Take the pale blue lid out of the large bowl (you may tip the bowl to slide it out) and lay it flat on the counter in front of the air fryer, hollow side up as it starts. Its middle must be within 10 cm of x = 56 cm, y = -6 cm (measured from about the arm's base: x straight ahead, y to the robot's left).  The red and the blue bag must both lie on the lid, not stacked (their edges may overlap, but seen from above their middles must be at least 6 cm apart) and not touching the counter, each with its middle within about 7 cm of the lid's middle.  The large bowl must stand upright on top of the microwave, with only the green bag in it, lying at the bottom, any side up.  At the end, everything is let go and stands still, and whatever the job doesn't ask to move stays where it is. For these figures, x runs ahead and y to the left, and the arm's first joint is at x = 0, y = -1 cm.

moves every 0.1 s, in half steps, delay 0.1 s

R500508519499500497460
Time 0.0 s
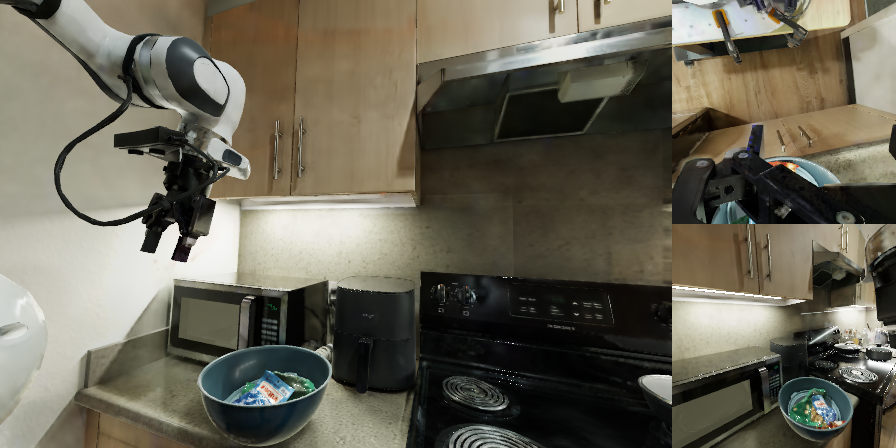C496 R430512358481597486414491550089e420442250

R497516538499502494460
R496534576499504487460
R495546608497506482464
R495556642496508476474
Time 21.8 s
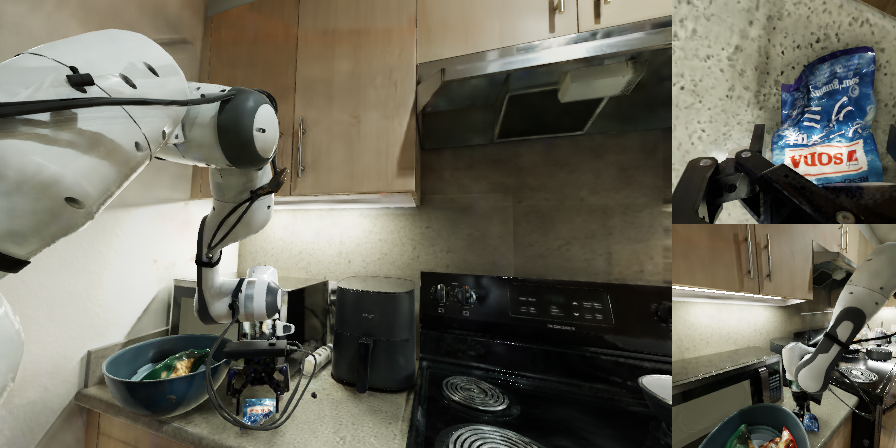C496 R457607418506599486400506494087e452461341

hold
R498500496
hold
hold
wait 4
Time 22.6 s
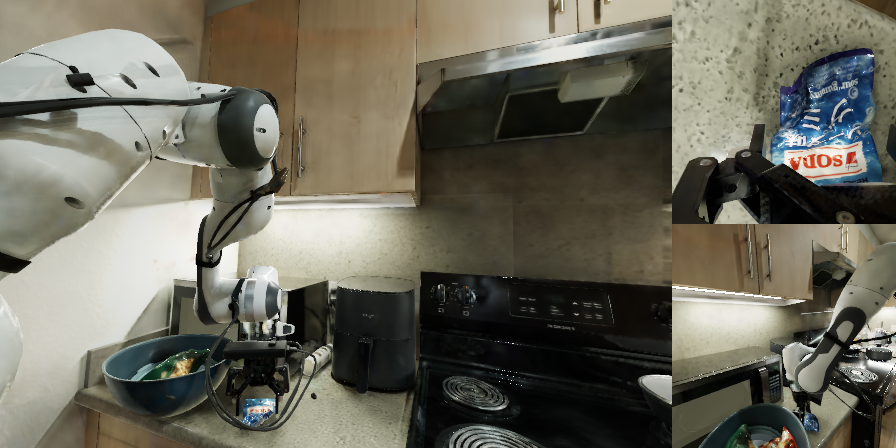C496 R457607418506599486400505494087e452461340

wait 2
R500472500
R500446500
R499402502500498500460
R497366498500498500460
R485338498500496500460
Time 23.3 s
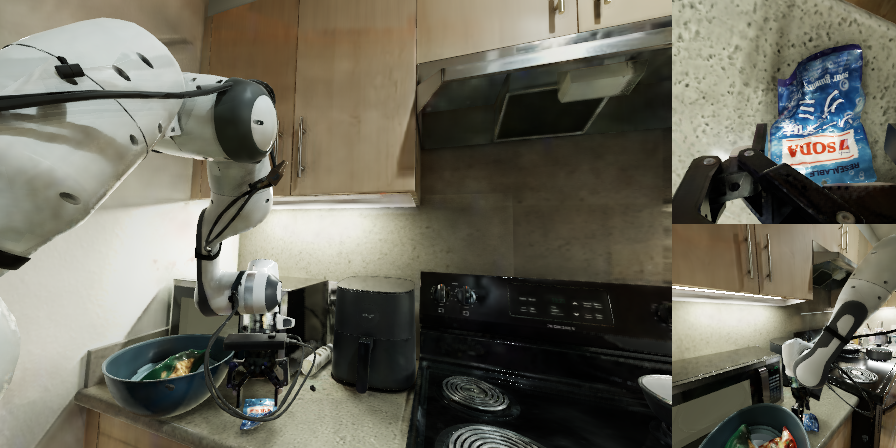C496 R456598420505599486400505496074e450457336

R473324497502496501460
R440338497505494503460
R408358498507494507462
R375406498510496511472
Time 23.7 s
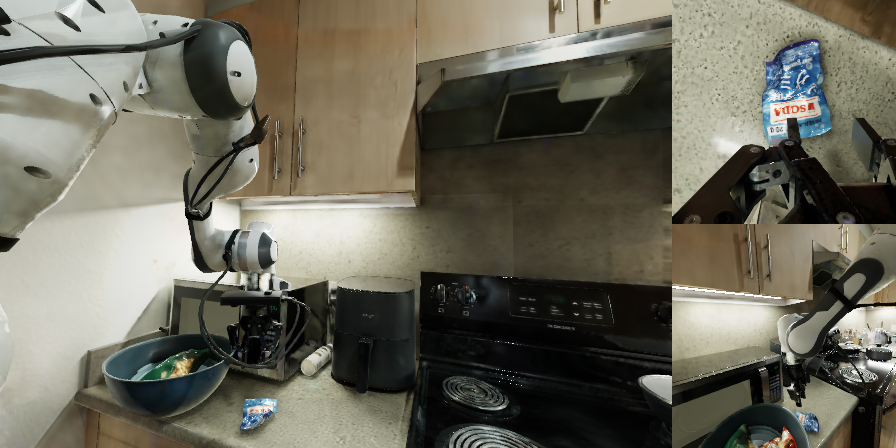C496 R448573422503599489400503496034e445448327

R354446499511496512482
R341480503513496513492
R335498509516500515500
R337504514518502516500
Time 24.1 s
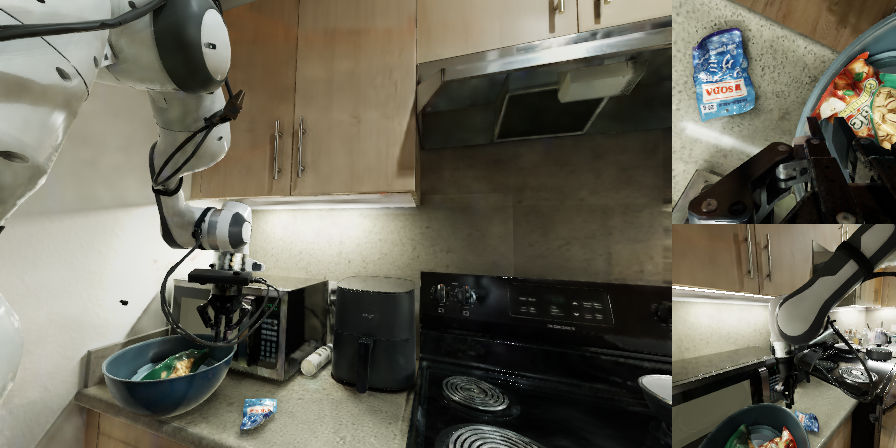C496 R427566422496600493400496493015e439444321

R337504517518504516500
R338502520519504515500
R337502521518504516500
R342516525516504515500
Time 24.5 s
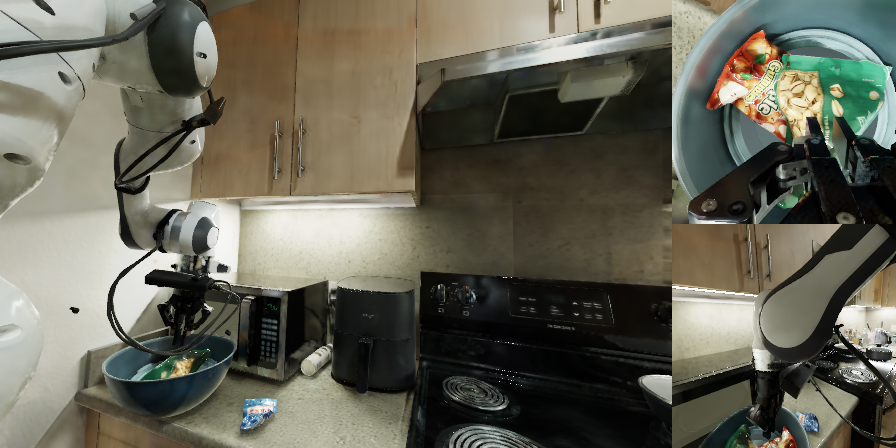C496 R398566424487599503401487492015e434444322

R349532529515504514500
R381550533511504512500
R410564537507502507500
R450550537
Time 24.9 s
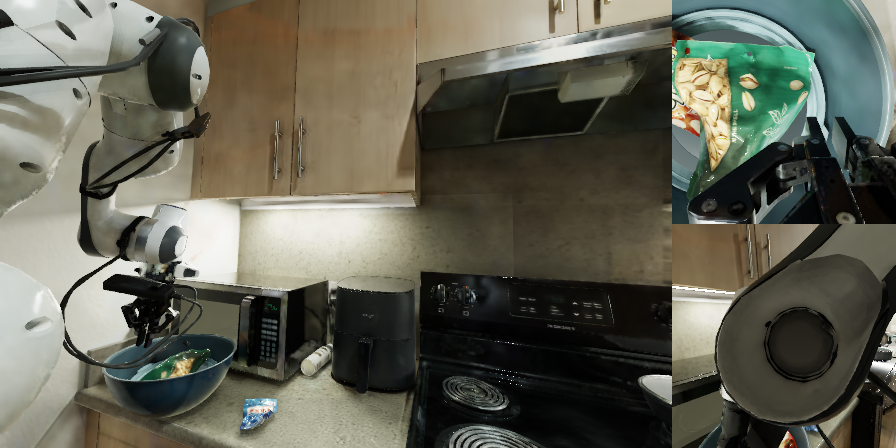C496 R378571424480598508402481492015e431446326

R476534537
R492518535
R498508532
R499504528
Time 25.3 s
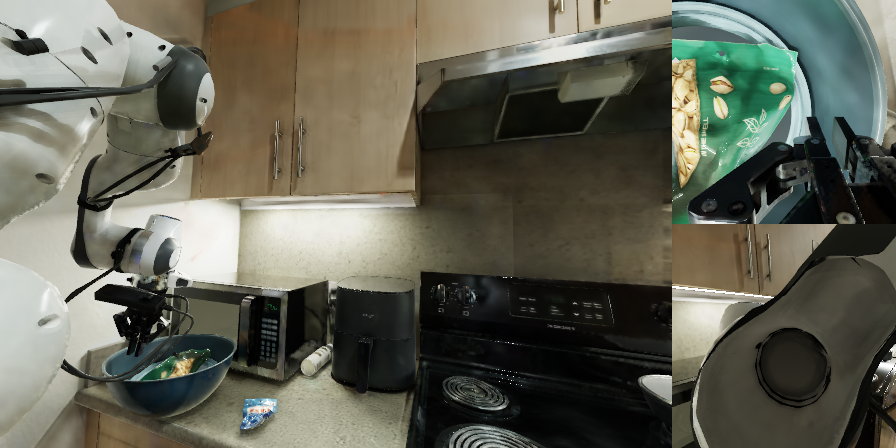C496 R375575426479598508402480492015e431449330

R497504524
R495506518
R495506511
R497504508
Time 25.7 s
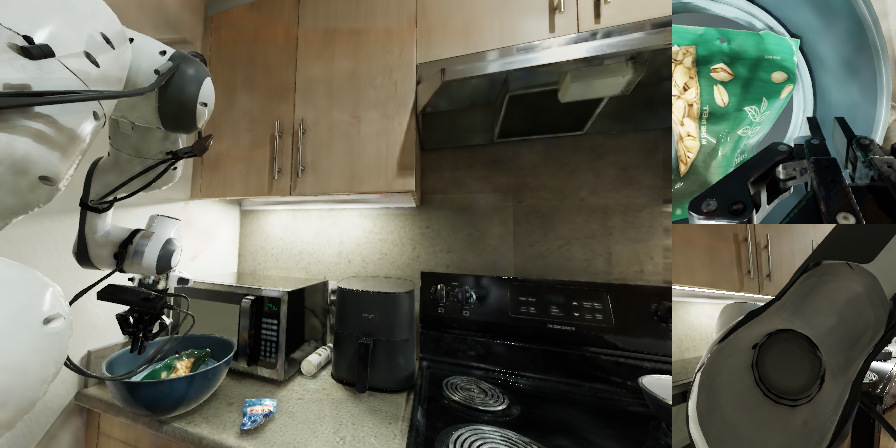C496 R375575428480598510402481492015e430450331

hold
hold
hold
hold
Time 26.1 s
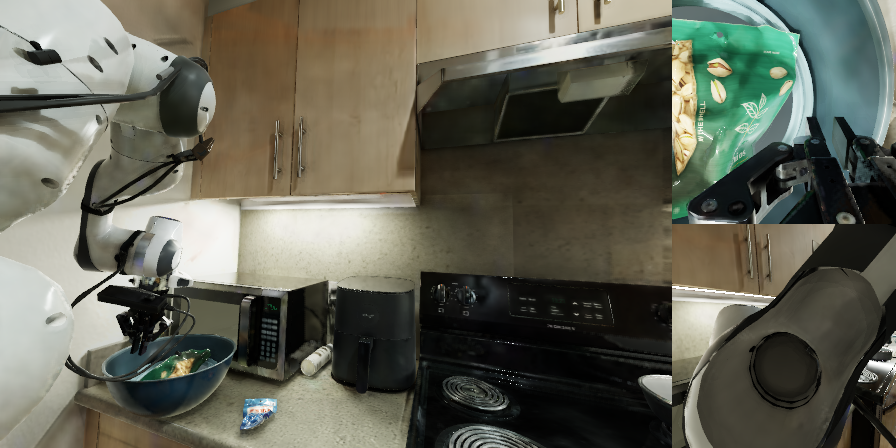C496 R375575429480598510402481492015e430451332

R502498497
R502498497
R502498497
R502498497
R502498497
R500498496
R498520503500504500500
R495540508503506499500
R489558514504508500500
R485572516504508500500
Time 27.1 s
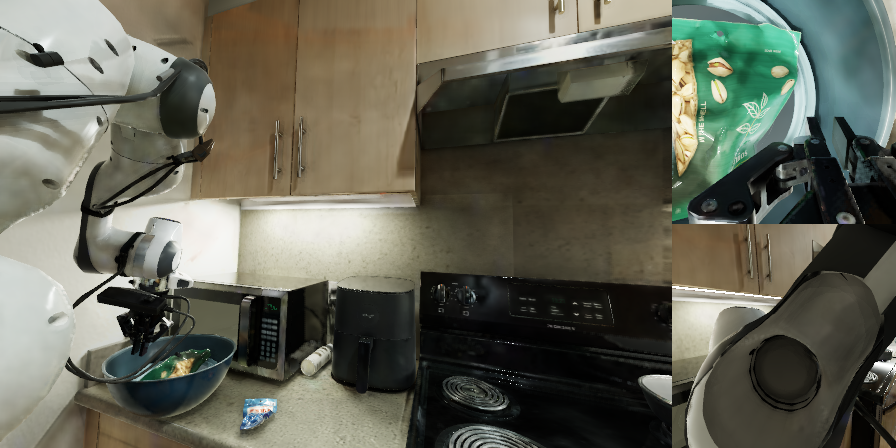C496 R375577430481598511402482494015e430451333

R484570514
R487562513
R488550516
R489544517
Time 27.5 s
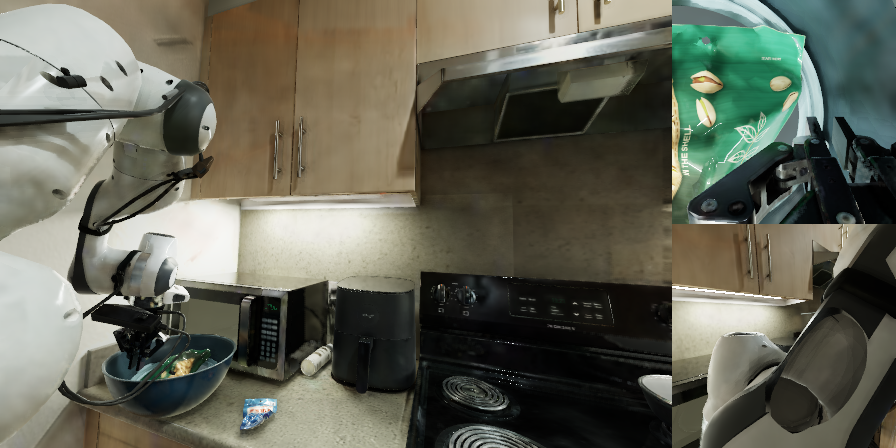C496 R373586430481597513402482496015e428455338

R489536517
R490532515
R490530515
R491528513
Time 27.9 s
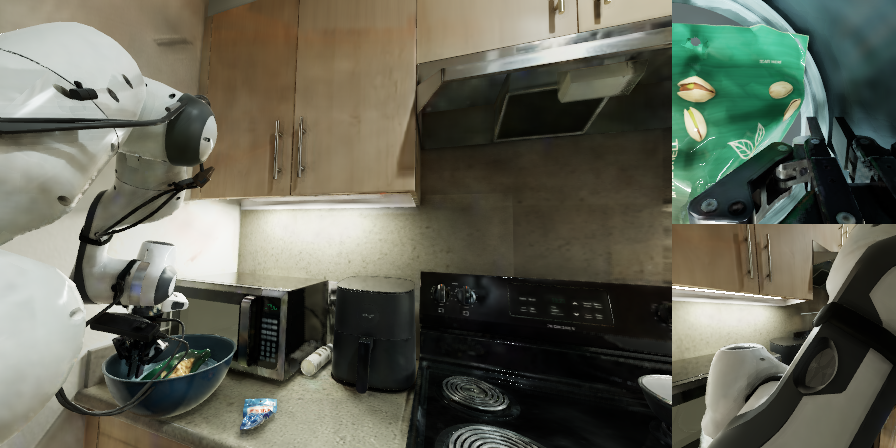C496 R372591431481597513402482496015e427459341

R491528513
R490528512
R491524511
R490520508
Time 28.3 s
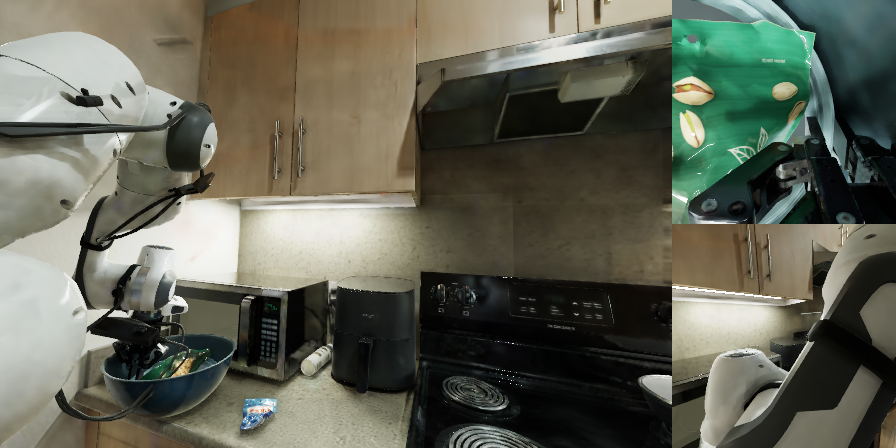C496 R372594432481597513402482496015e427460342

R494516506499500502486
R494514506499500502486
R495514504499500502488
R494514501499500502492
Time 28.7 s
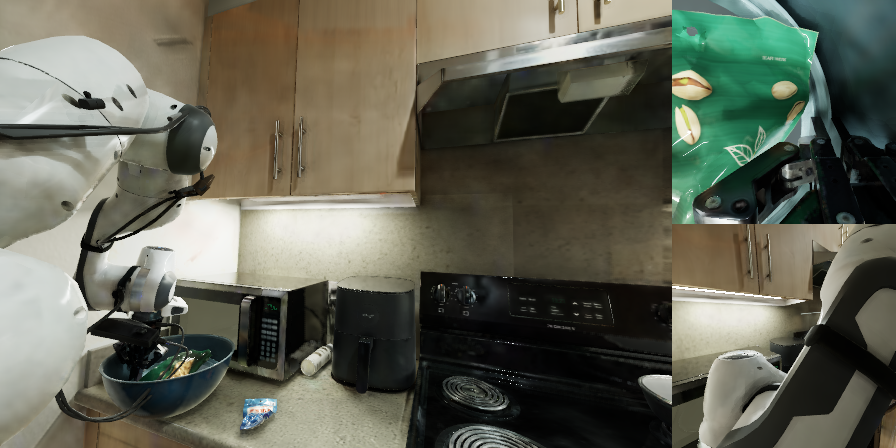C496 R371594433481597513402481496008e427461343

R496514500500500500492
R497514498498500499493
R498512496
R498512496
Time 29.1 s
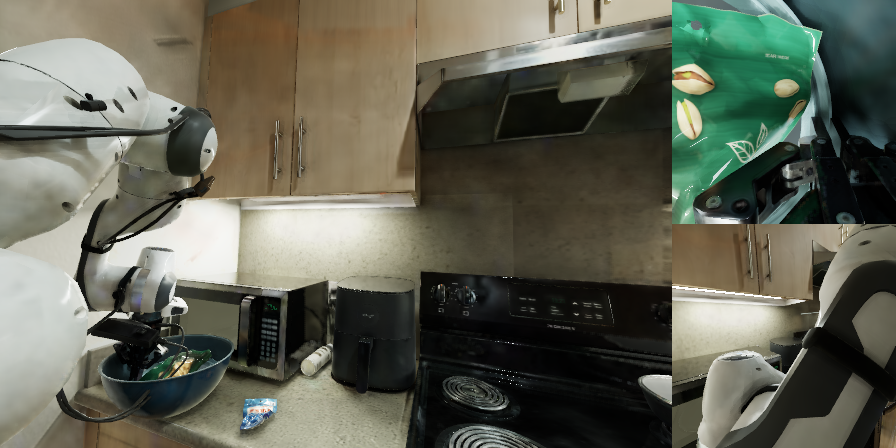C496 R371594434481597514402481496008e427461343

R498510496
R499510494
R499510494
R499510494
R499510494
R499510494
R499510494
R499510494
R499510494
R499510494
R499510494
R499510494
R499510494
R499510494
R499510494
R498496496498502492493
R498484496496504483493
R499472497491506473493
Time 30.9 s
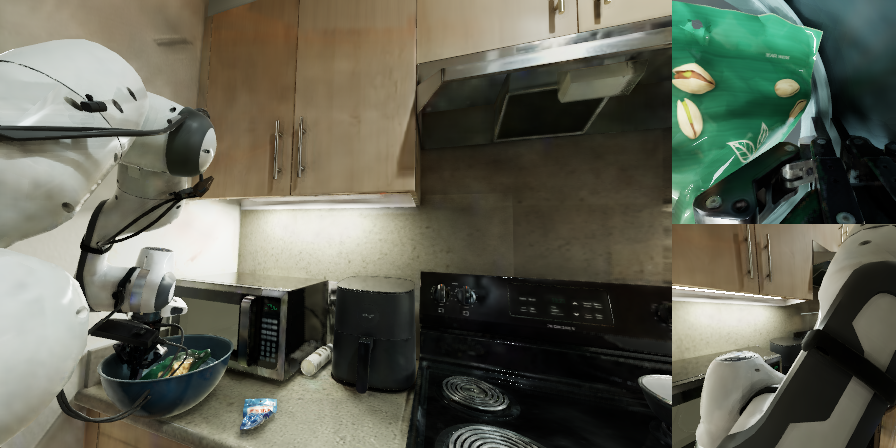C496 R371594434483598514401484497008e425462343

R500462496487508468493
R507446500485510457493
R513434506485512450493
R516422512485512443493
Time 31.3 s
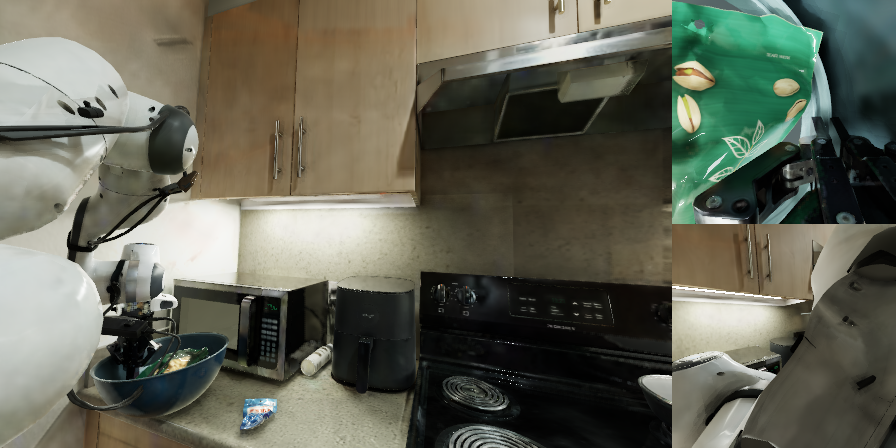C496 R370593433499600507400499500008e418462342

R514416516485514438493
R513392513489512450494
R511372509493510462495
R545362486497504479495
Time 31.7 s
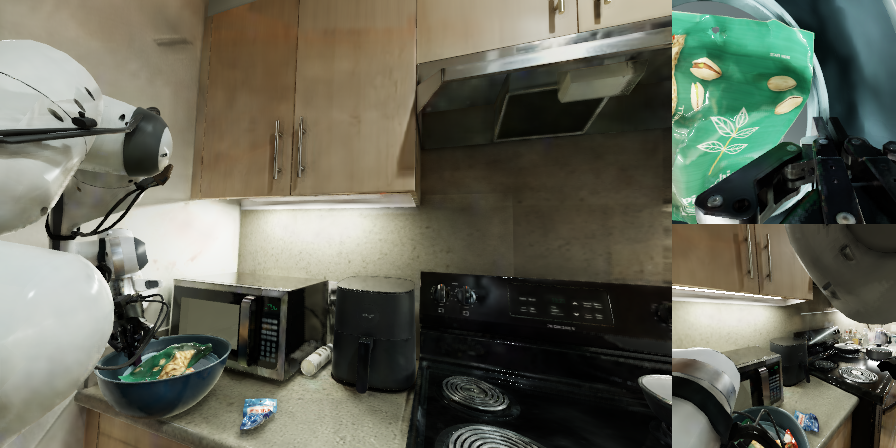C496 R371581433529596499404529504006e410463340

R581358462499498487495
R628388430498494492495
R660416403498490496495
R681444388497486498495
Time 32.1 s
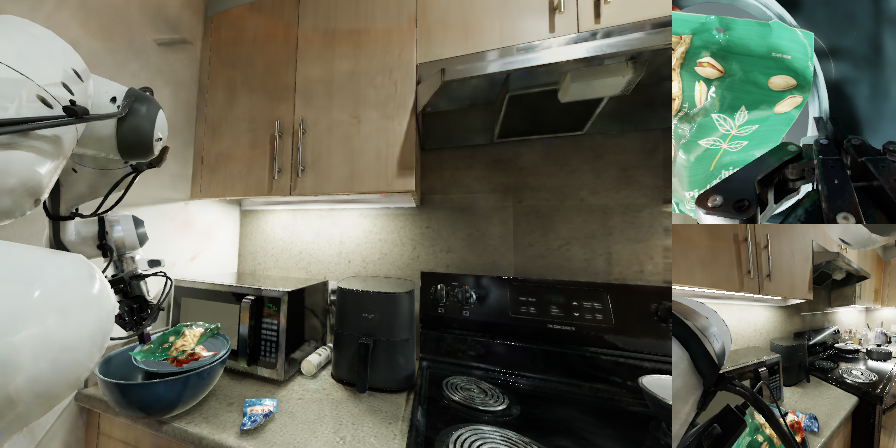C496 R382568430535594499406535505005e412456334

R686462384497486501495
R690472392499486502495
R690476400499488502495
R687480415501490503495
